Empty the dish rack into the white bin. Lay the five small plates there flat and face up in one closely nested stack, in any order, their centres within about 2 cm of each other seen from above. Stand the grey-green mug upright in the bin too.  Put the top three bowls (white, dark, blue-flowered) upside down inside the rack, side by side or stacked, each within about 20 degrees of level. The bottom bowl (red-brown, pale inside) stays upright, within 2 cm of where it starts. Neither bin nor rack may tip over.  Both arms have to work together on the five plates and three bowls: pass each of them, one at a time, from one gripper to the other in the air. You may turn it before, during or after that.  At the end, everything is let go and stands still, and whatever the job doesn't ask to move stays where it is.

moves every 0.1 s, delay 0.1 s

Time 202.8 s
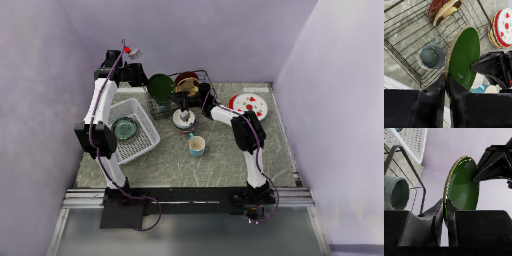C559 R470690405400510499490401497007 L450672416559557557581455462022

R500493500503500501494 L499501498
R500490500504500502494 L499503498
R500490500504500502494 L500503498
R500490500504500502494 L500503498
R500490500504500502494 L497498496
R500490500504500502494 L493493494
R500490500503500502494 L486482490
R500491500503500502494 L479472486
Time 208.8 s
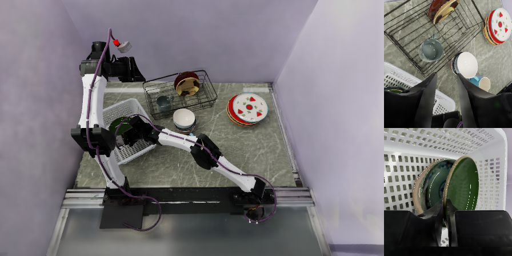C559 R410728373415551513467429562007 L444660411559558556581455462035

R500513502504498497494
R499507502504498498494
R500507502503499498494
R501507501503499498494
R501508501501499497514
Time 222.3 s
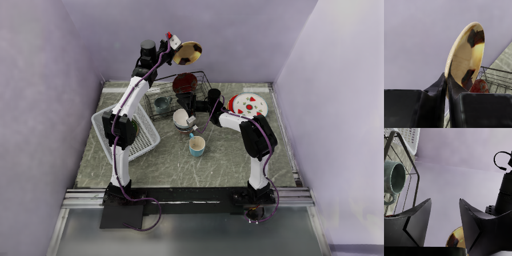C559 R480684399400505508494401487048 L483645447565503576568543441005

L500624513471498513496
L500624515472497514496
L499620516474497513496
L499618516475497513496
L498613516476497513496
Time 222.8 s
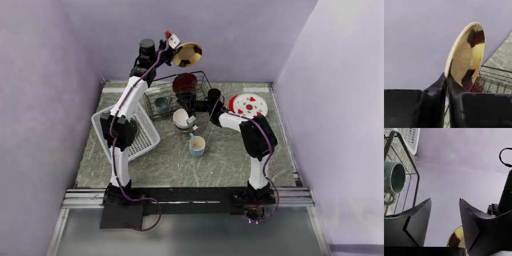C559 R480684399400505508494401487048 L484651447565510575567539437005

L499600515479498511496
L499581512484498509496
L490549499484498504496
L487518491489498500496
L478493481489497494496
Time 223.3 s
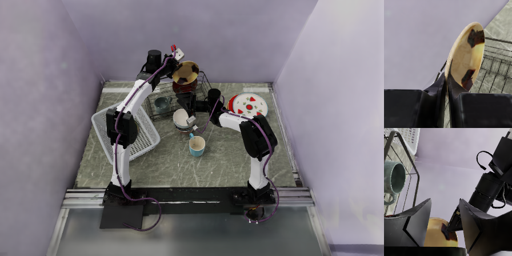C559 R480684399400505508494401487048 L482679448560535572565531431005

L469481475488495490496
L470474476490495489496
L469463473489494486496
L473459471489494484496
L474464465485494482496
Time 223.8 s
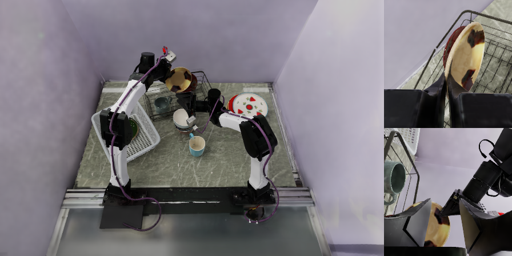C559 R480684399400505508494401487048 L470681443555544571573516434005

L473470463481493482496
L473472464480493481496
L474473464479492481496
L478470465480492480496
L482462466483492480496
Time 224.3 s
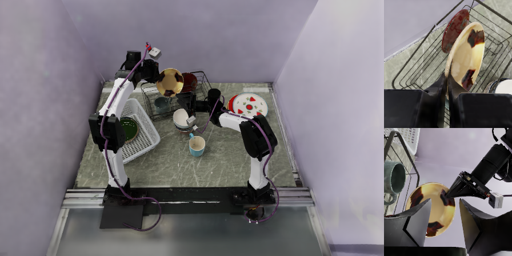C559 R480684399400505508494401487048 L457681433552554566582489444005

L490457471489494482496
L494455472493496485496
L497457474496498487496
L498461475497499488496
L498463477498500488496
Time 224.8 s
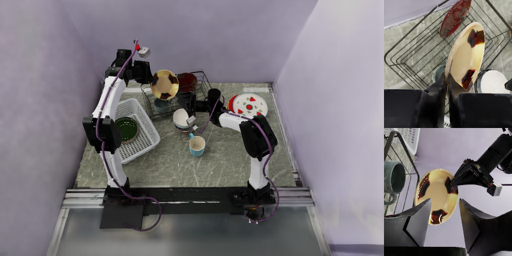C559 R480684399400505508494401487048 L452677427552558562585474454005

L498464480499500489496
L499466481499500490496
L500468481499500490496
L501468481499500490496
L501467482500501491496
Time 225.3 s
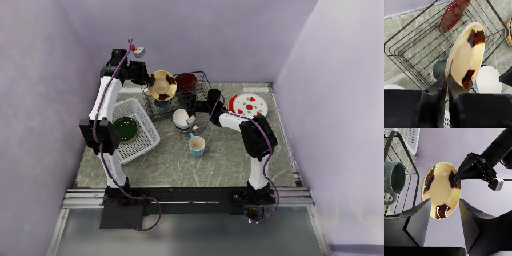C559 R480684399400505508494401487048 L449676424552560561585468459005

L503468484502501491496
L505469487502502492496
L506470488503502492496
L506472489503502492496
L506472490503502492496
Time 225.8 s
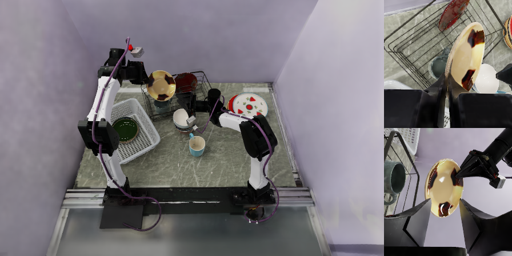C559 R480684399400505508494401487048 L448674422552559561585466460005

L505474491503502493496
L505481493502502495496
L504490497501502497496
L502498500
L500503501
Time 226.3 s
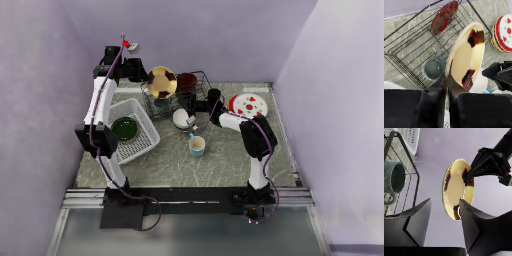C559 R480684399400505508494401487048 L450667419558554562582462457005

L499504502
L499504503
L498504503
L498504503
L499505503
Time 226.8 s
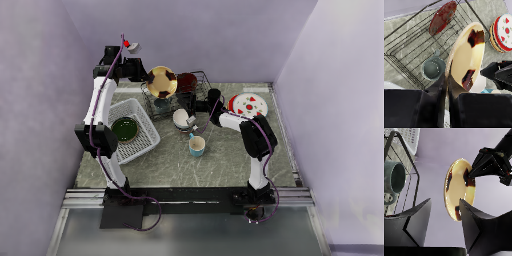C559 R480684399400505508494401487048 L450666419558553562582462457005

L499505503
L499505502
L499505502
L499505502
L499505502
L499505502
L499505502
L499504502
L500503502
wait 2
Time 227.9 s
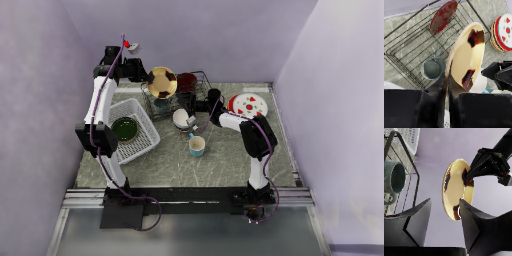C559 R480684399400505508494401487048 L450667420558554561582461457005

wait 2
R496502504
R491504508
R487506511499500500500
R484509512
R484509512497500499500
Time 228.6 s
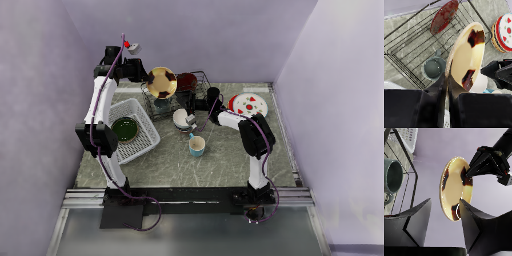C559 R478684402400505508494401486048 L450668420557554561582462457005

R483506513497500499500
R482504513497500499500
R481505512497500499500
R482508509496500498495
R484510508495500498495
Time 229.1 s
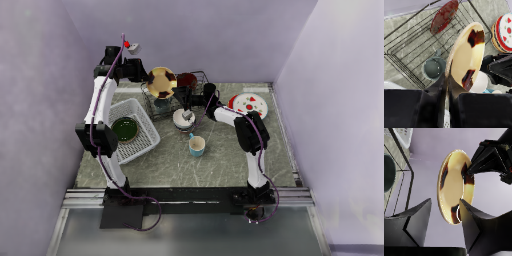C559 R474683409400503508495401484047 L450668420557554561582462457005

R487510505495500498489
R489509503496500498493
R491510500496500498477
R491509499496500499481
R492509498496500499487
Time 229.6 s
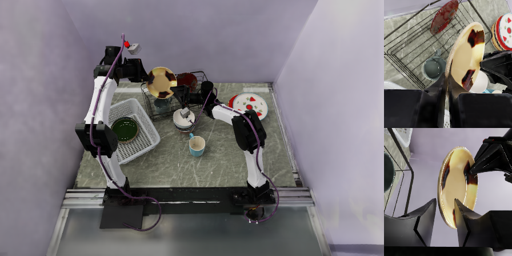C559 R472684411400504508495401486019 L450668420557554561582462457005

R492508498497500499500
R492506498
R492506498
R493506498497500499482
R496505499498500499482
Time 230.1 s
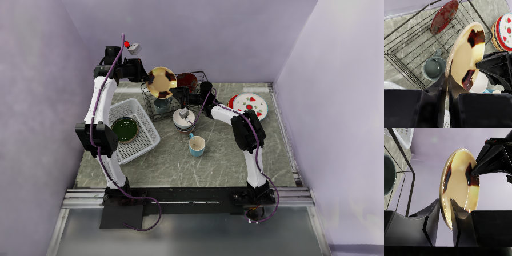C559 R470685410400505508494401487011 L450668420557554561582462457005

R500503500498501499490
R501500501499500500493
R501500501499500500493
R501500500499500500493
L500499499500500500520
L500499499500500500520
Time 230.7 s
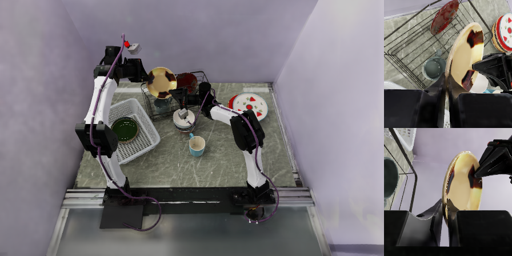C559 R470686410400505508494401488008 L450668420557554562582462457006

L500500499500500500518
R501494500503500501494 L500503497
R501492500504500501494 L500504497
R501492500504500501494 L500504497
R501492500504500502494 L500504497
R501493500504500501494 L497499494
R501493500504500501494 L494494492
R500493500504500501494 L486483487
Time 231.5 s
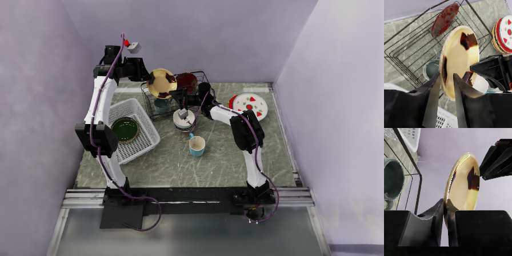C559 R470688410401507508492401492007 L450666421557553563582463457023

R500493500504500501494 L480473482
R500494500503500501494 L475469480
R500494500503500501494 L474475478496500501500
R487499495497501500494 L492496480493501501510
R474504490492501498494 L509515483490501501510
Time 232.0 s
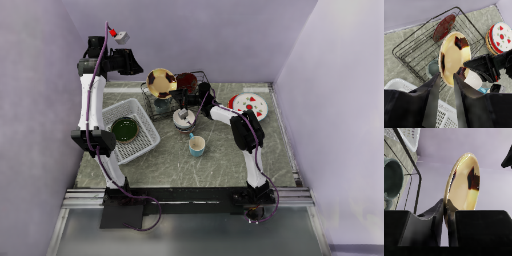C559 R470688410401507509492401491007 L442647415557547568582466455026

R467506487488502497494 L520528487489501501508
R458509482484501496494 L516522489491500501500
R457513481480502495494 L508509491495499501500
R463517486480503494494 L499499494499497502500
R464520486478505492494 L496499495499497502500
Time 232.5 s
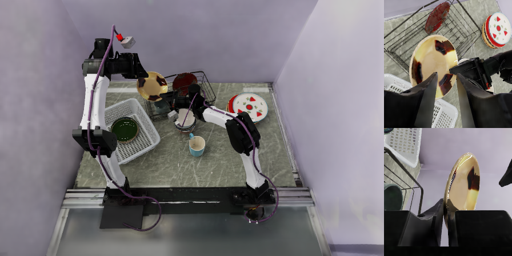C559 R456687403401511508489401502007 L448655413559553560580461455033

R463521484478505491494 L496500496499497502500
R465519484479505491494 L495501496499497502500
R463518479479505491494 L497501496499497501500
R463519477479505491494 L498502496
R465519477480506490494 L498504498
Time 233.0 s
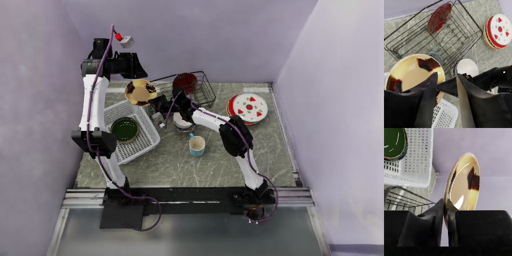C559 R442690396403521509481404522007 L447653411557553562582463456033

R465521475480506490494 L499505501
R467523474481506489494 L500506502
R469523474482506489494 L501504502
R470526473483506489494 L501501502
R471528471483507489494 L500500502
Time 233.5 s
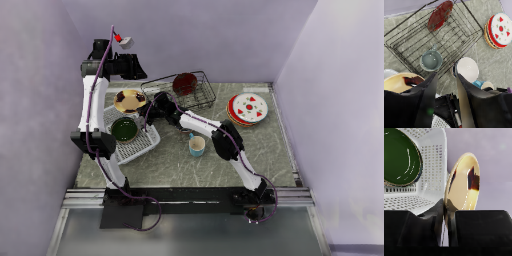C559 R428695386406533509473412539007 L447654411557554562582462458033

R473529472484507490494 L500500502
R475533473485507490494 L500500502
R478535475487506490494 L501500502
R481535478489506491494 L501500502
R488527484491505493494 L501500502
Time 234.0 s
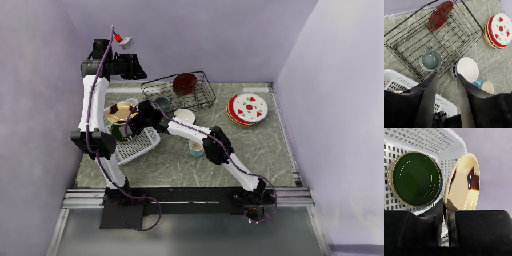C559 R417705376411544509466421551007 L447654411557554562582462458033

R492524489493505495494 L500500502
R494520493494504497494 L500500502
R494516496496503499494 L500500502
R493514495497502500494
R492512494497501501494
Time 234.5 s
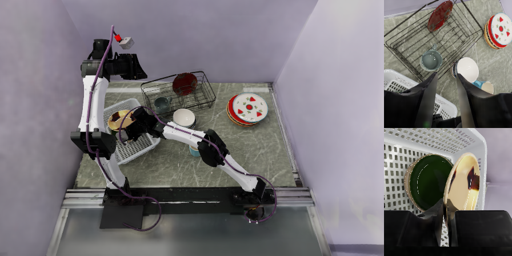C559 R416714374414550510463426556007 L447654411557554562582462458033

R491510492497501501494
R491509492497501502494
R491508493
R490507493
R491507494
